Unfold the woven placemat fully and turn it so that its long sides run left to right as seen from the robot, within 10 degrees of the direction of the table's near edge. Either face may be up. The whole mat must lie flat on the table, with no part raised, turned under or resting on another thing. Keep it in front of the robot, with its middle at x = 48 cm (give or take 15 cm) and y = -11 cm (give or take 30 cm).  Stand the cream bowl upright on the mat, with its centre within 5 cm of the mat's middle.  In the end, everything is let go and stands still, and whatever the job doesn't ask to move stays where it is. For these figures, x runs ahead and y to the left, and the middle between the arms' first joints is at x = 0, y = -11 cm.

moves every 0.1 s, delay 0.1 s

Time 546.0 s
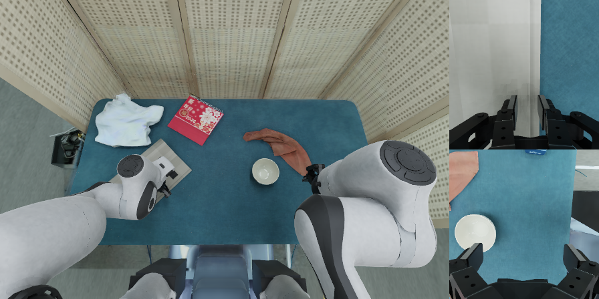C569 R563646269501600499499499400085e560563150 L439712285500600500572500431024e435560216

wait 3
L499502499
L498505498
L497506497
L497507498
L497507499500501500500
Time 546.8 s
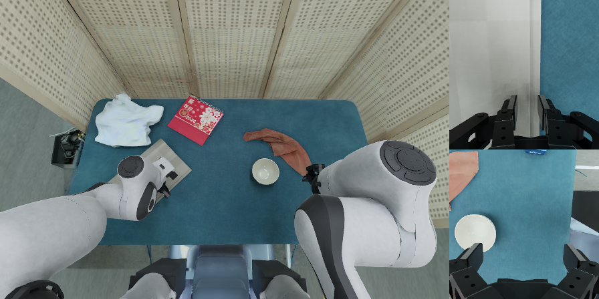C569 R563646269501600499499499400085e560563150 L438713284500600500572500431024e434560217

L498507500
L498508500
L499507501
L499506501
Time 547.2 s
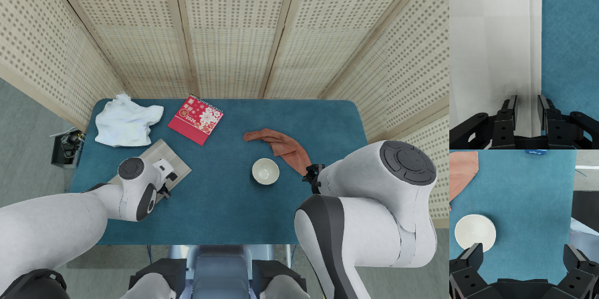C569 R563646269501600499499499400085e560563150 L438716284500600499571500430024e434561219

L500506501
L500509501
L500500500
L500500500
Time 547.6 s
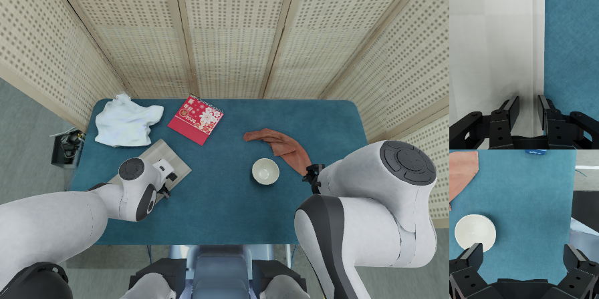C569 R563646269501600499499499400085e560563150 L437717284499600500571500430024e433562220

hold
hold
hold
hold
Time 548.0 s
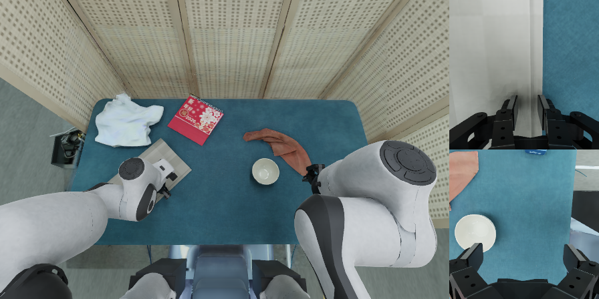C569 R563646269501600499499499400085e560563150 L437716285499600500571500430024e433561220

L499502500500500500476
L500503500500500500476
L500503499500500500479
L501503498500500500488
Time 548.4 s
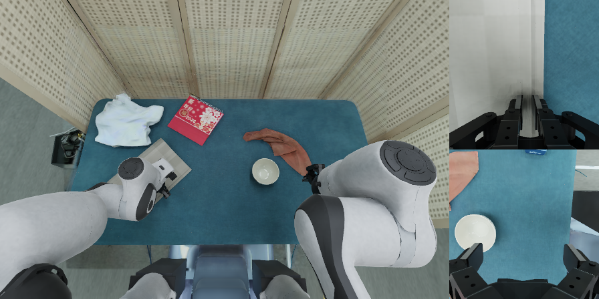C569 R563646269501600499499499400085e560563150 L437716285499600500572500430010e433561220

L500503498500500500491
L500503498500500500491
L500496498500500500491
L500488498
L500471498
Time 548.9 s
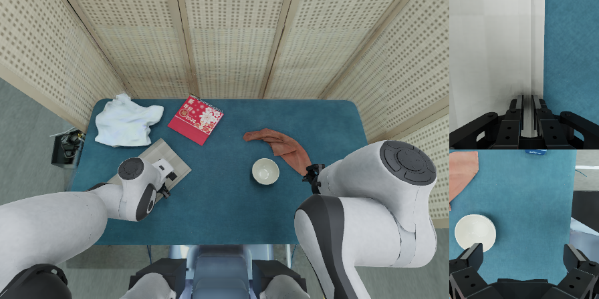C569 R563646269501600499499499400085e560563150 L437715285500600500572500430010e434560216

L501458500
L501471499
L501492499
L500506499
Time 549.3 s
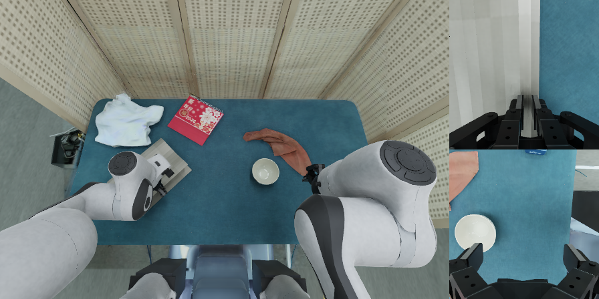C569 R563646269501600499499499400085e560563150 L437704284499600500572500430010e436557206

L500502501
L499496502
L500497501
hold
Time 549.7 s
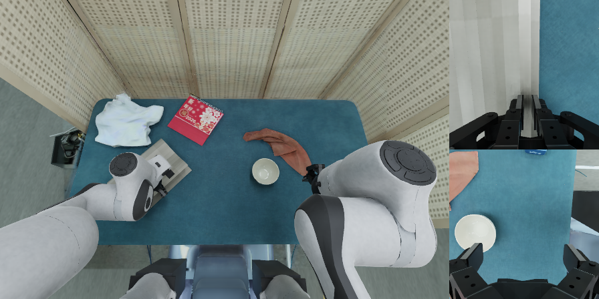C569 R563646269501600499499499400085e560563150 L437705285500600500572500430010e436557207

hold
hold
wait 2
R510500500 L498490499496499496491
R520500500 L497480499492499492491
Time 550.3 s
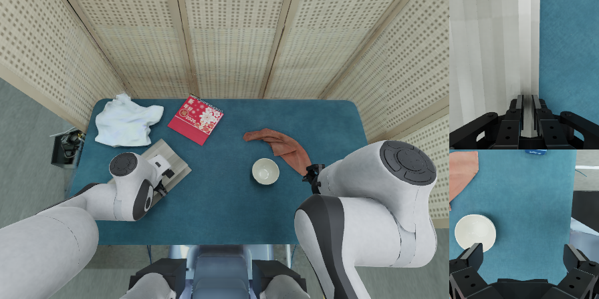C569 R566646269501600500499500400085e560563151 L437703284503600497572496431010e436557205

R539500500 L494462500486498485491
R549500500 L493453500483497482491
R558500500 L489446499481495478491
R561501501 L487445500482494478491
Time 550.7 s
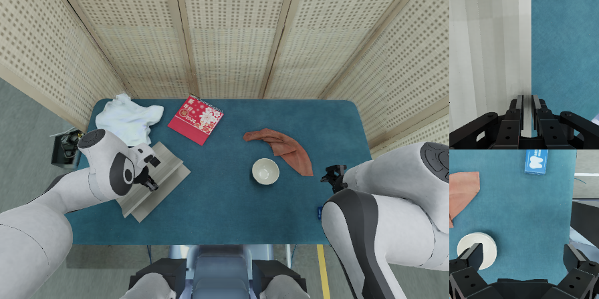C569 R586646268501600500499500400085e560561154 L433683283529592475571461441010e433556204

R562500501 L485445499483494479491
R563501501 L484446501485494481491
R556500501 L482446501488493483491
R550500501 L478447501490491485491
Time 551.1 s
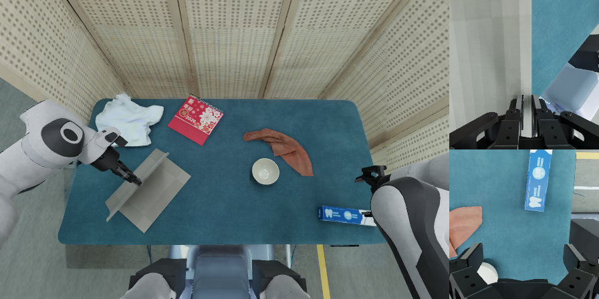C569 R611646268501600500499500400085e562559161 L425660282555575462562433459010e428558207

R534500501 L475449500492490487491
R524500500 L474450501493490488491
R510500500 L472452502496489491491
R504500501 L470453501497489493491
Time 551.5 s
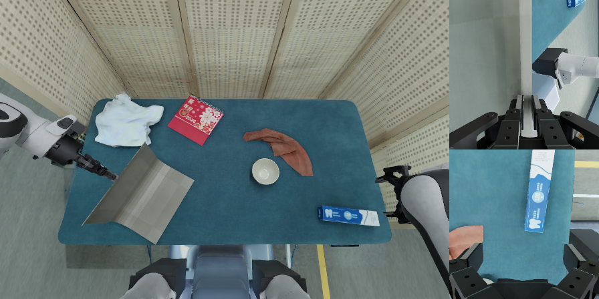C569 R620646269501600500499500400085e564557165 L413640282571562467557422474010e423558208

L468454500498488494491
L468454500499488495491
L467455502499488495491
L468455501499488495491
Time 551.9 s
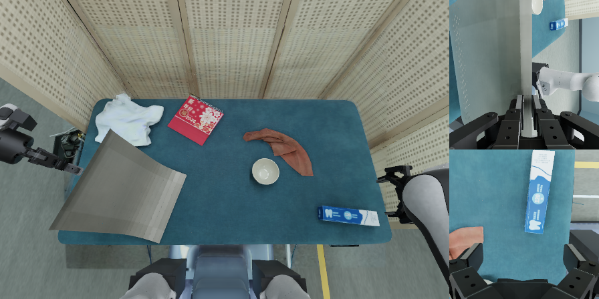C569 R620646269501600500499500400085e564557165 L401624281578558478556418485010e419559208

L468457502499488495491
L469458502500489495491
L476463502500491496491
L481469502500492497491
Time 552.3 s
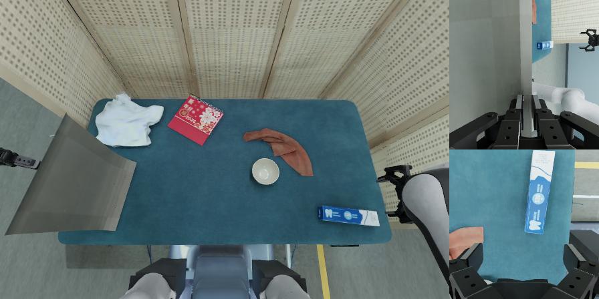C569 R620646269501600499499499400085e564557165 L388607281584553491553415495010e415560208

L497483502500493497491
L509493501501493497491
L525508501501495498491
L533515501501497499491
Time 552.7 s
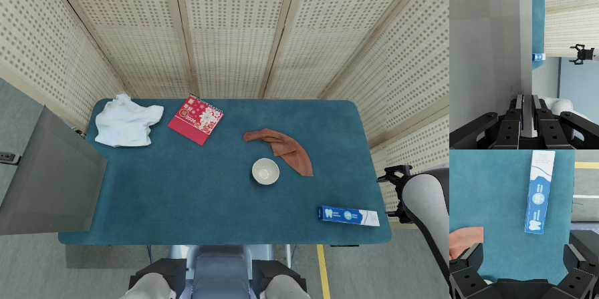C569 R620646269501600499499499400085e564557165 L390603281586551498551414500010e416559205

L536518501
L533518501
L533517500
L535517500
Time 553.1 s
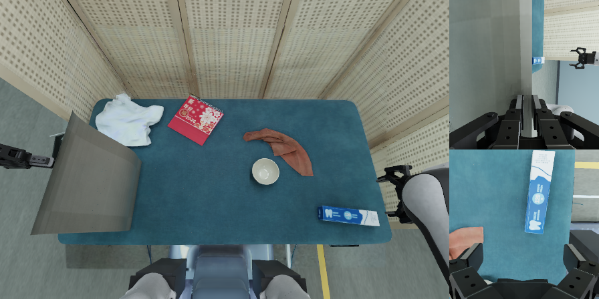C569 R620646269501600499499499400085e564557165 L404611281587550499550413500010e423556197

L538520501501499501491
L539521501
L541524501501499503491
L541527501500499504491
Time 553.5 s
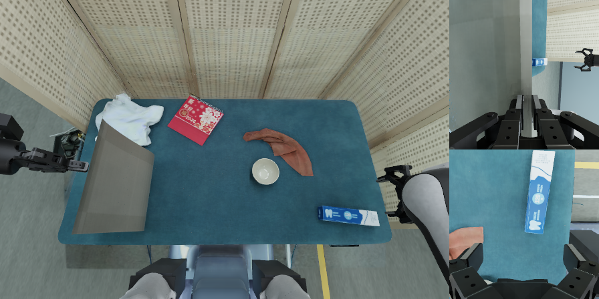C569 R620646269501600499499499400085e564557165 L420620281585552499552415500010e430555189

L540531501501499507491
L539534500501499508491
L538538500501499510491
L537540500501499510491
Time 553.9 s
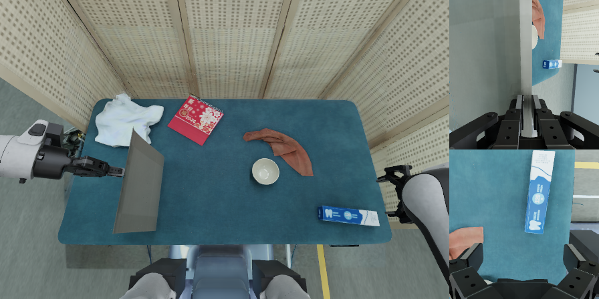C569 R620646269501600499499499400085e564557165 L436634281579562499562421500010e437555182

L535542501501499512491
L534542501501499512491
L535542501501500513491
L535542501501500512491
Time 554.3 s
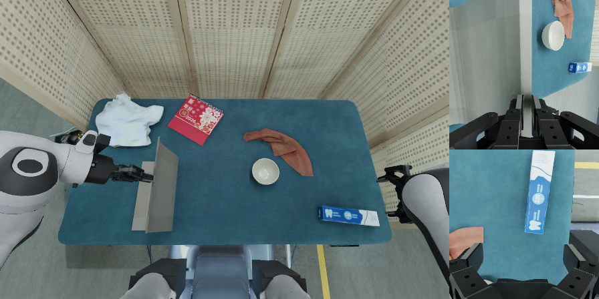C569 R620646269501600499499499400085e564557165 L452654281564576499576436500010e442555177

L534543501501499513491
L533542501501499513491
L534542501501499513491
L534543501500499512491
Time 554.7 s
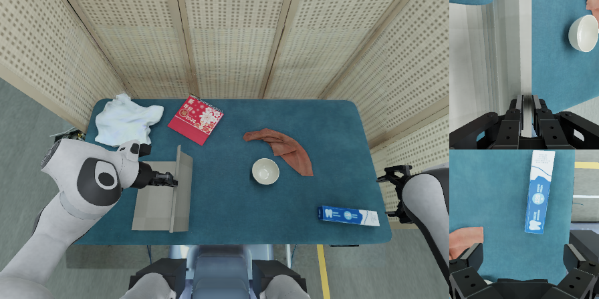C569 R620646269501600499499499400085e564557165 L464669281551586499586449500010e444556179

L533544502500499512491
L533544502501500512491
L533543502501500513491
L532543501501500513491
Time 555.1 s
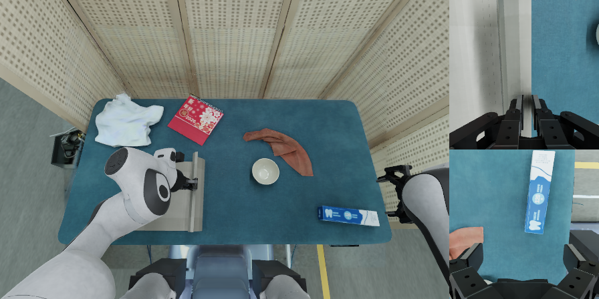C569 R620646269501600499499499400085e564557165 L478687281534594500594466500010e445556191

L533542502500500513491
L534541502500499512491
L537537503500499512491
L537532503501500511491
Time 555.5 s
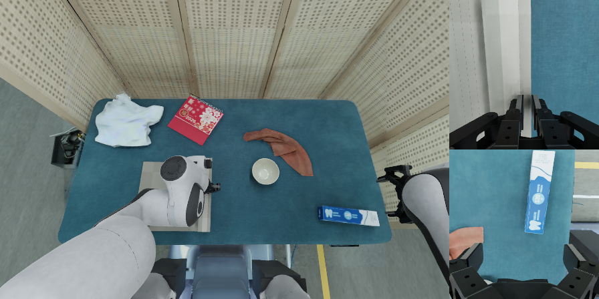C569 R620646269501600499499499400085e564557165 L492703280518598499598482500010e445559209

L522518503501500507491
L525515503501500506491
L529515502500499507491
L539518500500500508491
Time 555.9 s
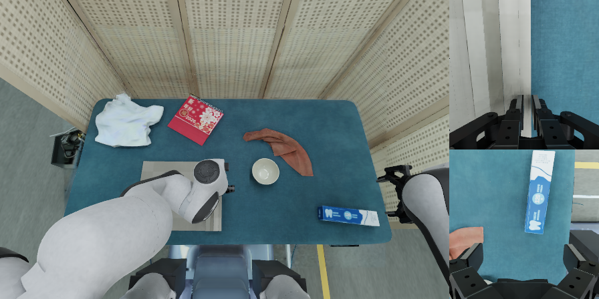C569 R620646269501600499499499400085e564557165 L503711281507600500600493500010e448564222

L538515502500500506491
L523508504501499504491
L518505503500500503491
L510503501
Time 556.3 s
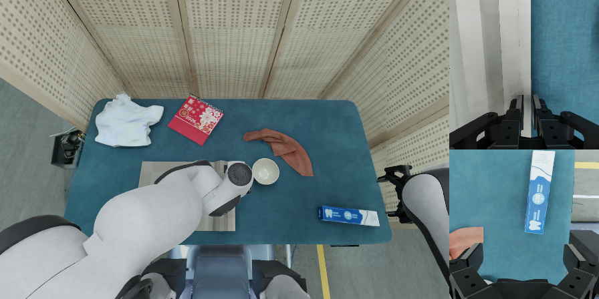C569 R620646269501600499499499400085e564557165 L516715281500600500600500500010e455569229

L503502501
L498500501
hold
hold
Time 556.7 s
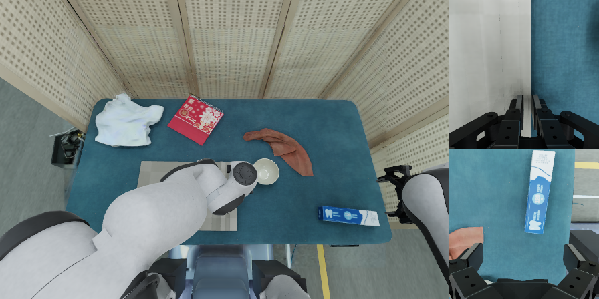C569 R620646269501600499499499400085e564557165 L517716281500600499600500500010e456570230

hold
hold
hold
hold
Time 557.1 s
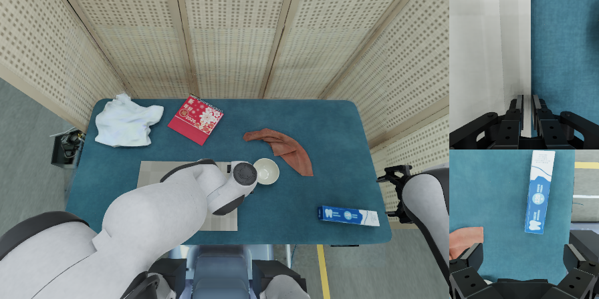C569 R620646269501600499499499400085e564557165 L517716281500600499600500500010e456570230

hold
hold
hold
hold
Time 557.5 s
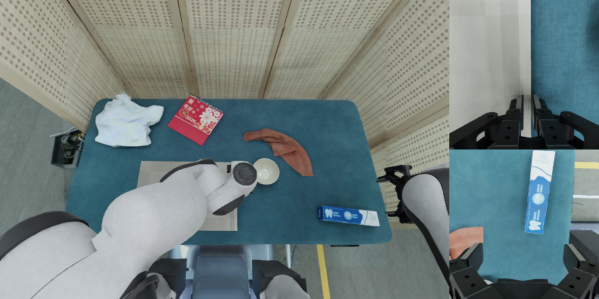C569 R620646269501600499499499400085e564557165 L517716281500600499600500500010e456570230

L500499500500500500531
L500499500500500500531
L500499500500500500530
L500500500500500500521
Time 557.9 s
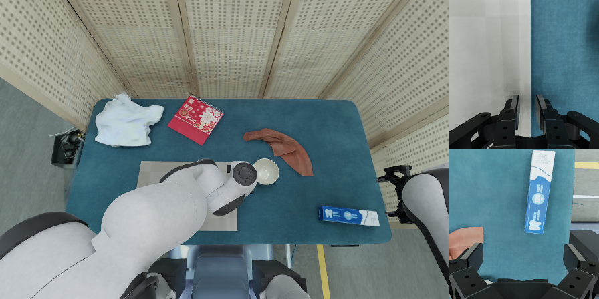C569 R620646269501600499499499400085e564557165 L517715281500600500600500500028e456569229

L500490500500500500512
L500480500
L500463501
L501454501
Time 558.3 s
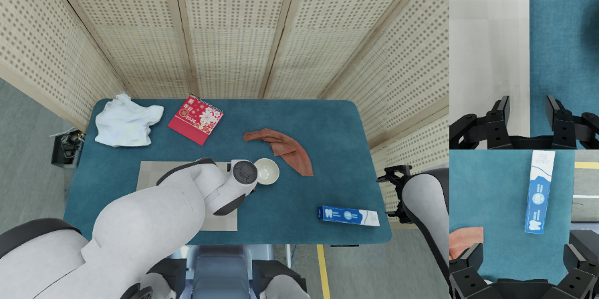C569 R620646269501600499499499400085e564557165 L517708282500600500600500500040e454566224

L506457509500500498500
L511464516500500496500
L519482528499500494500
L524493534499500492500
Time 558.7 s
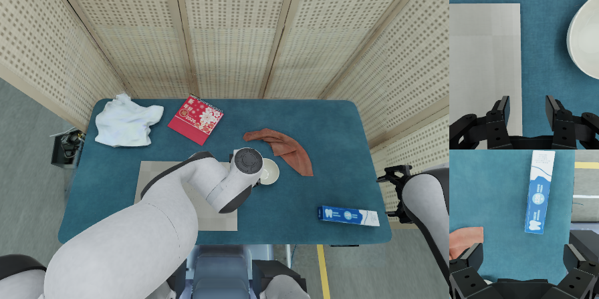C569 R620646269501600499499499400085e564557165 L521692288505600501600495500040e452563219

L527505537499500492500
L525510536499500492500
L519508527500500494500
L515505520500500495500
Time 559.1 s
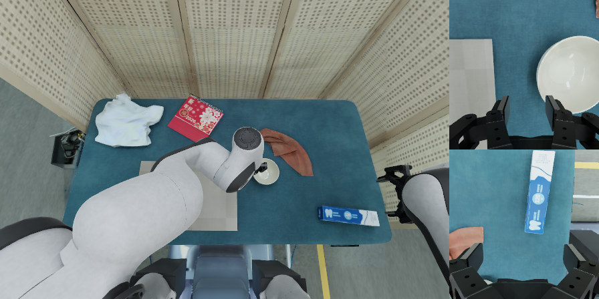C569 R620646269501600499499499400085e564557165 L531695302517599500599483500040e453568229

L506502508
L502501503
hold
hold
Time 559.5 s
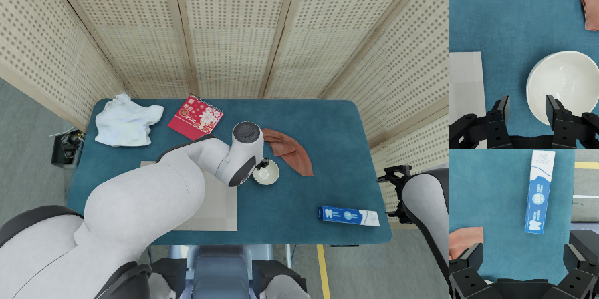C569 R620646269501600499499499400085e564557165 L532695304518598500598482500040e454571233

hold
L502508500
L503517500
L505528500
L506531501
L506523502
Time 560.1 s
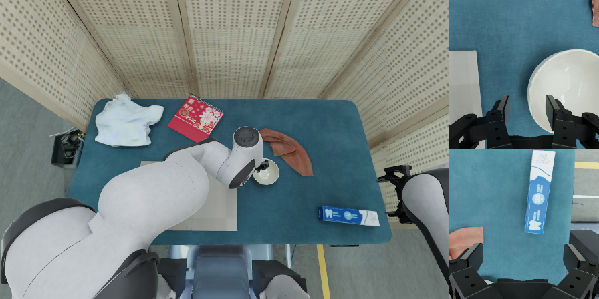C569 R620646269501600499499499400085e564557165 L533705303519598499598481500040e456574236

L505516503
L502507503501500501460
L501505502500500501460
L501502501500499500463
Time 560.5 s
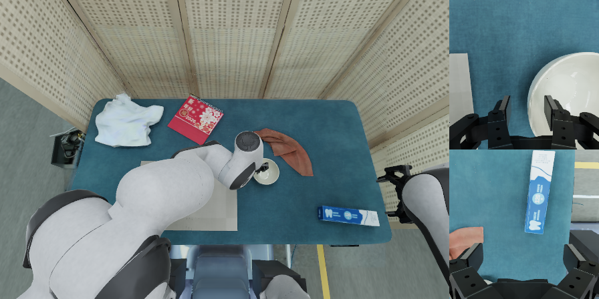C569 R620646269501600499499499400085e564557165 L534709303518598500598482500028e458577239

L500501501500500500472
L500501501500500500482
L500501501500500500491
L500501500500500500494
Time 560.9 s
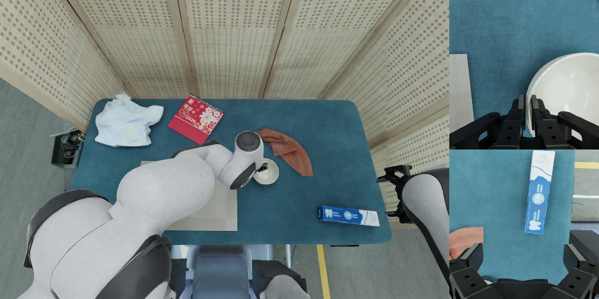C569 R620646269501600499499499400085e564557165 L535709304518598500598482500006e458576238

L500501500500500500494
L500492500500500500494
L500483500
L500468500
L500459500
L499474499
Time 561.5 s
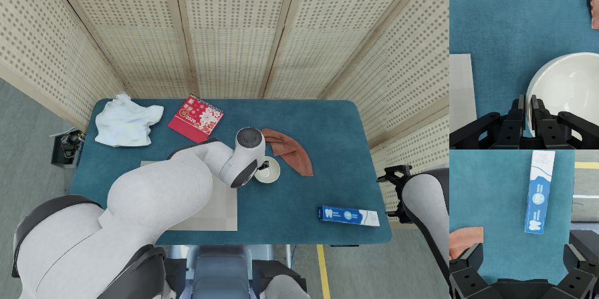C569 R620646269501600499499499400085e564557165 L535697304518598500598482500006e456574235

L499492498
L500505498
hold
L501496501
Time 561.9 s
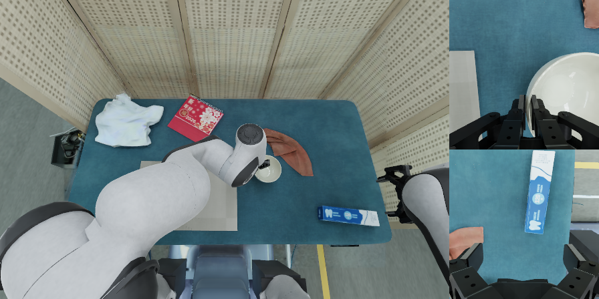C569 R620646269501600499499499400085e564557165 L534698304518598499598482500006e456572233

L501496501
hold
hold
hold
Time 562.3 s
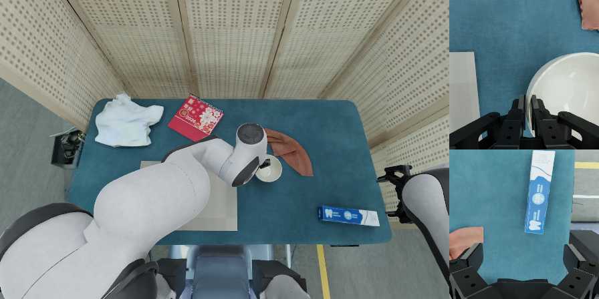C569 R620646269501600499499499400085e564557165 L534696304518598499598482500006e454570231

hold
L486495496
L472491493
L448487487
L439486484
L433491482
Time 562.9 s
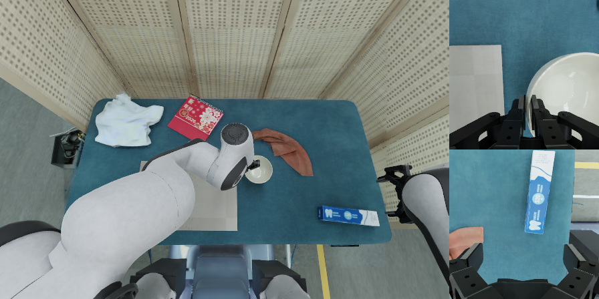C569 R620646269501600499499499400085e564557165 L517692300518598499598482500006e450565223

L433495482
L433500482
L433501482
L432502483
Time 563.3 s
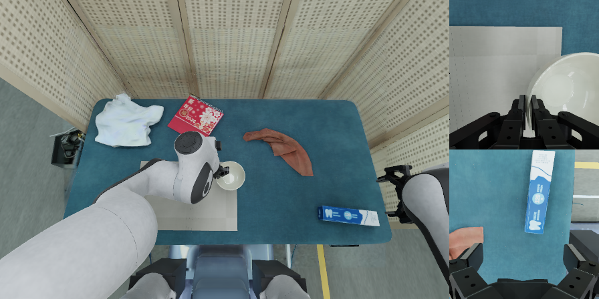C569 R620646269501600499499499400085e564557165 L488691292518598499598482500006e444558208

L433502483
L433504483
L433505483
L445514486
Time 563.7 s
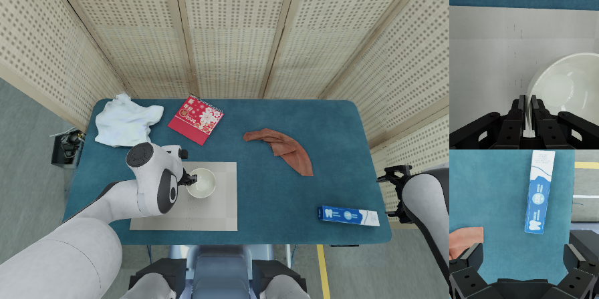C569 R620646269501600499499499400085e564557165 L460693285518598500598482500006e441556200

L457523489
L479530495
L490532499
L498524501
